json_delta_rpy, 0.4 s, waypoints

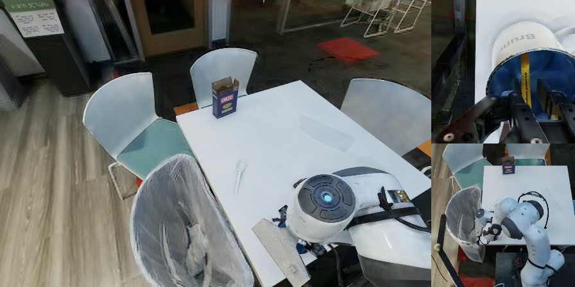R 353 269 73, 4 -26 -97, 99 12 1, 25. Camera 286 562 672, 59 -29 -76, -43 -90 2

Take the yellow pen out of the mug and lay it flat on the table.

{"arm": {"position": {"x": -0.7, "y": -0.3, "z": -0.4}, "rotation": {"roll": 0.0, "pitch": 0.1, "yaw": 0.0}, "grip": 0.00}}
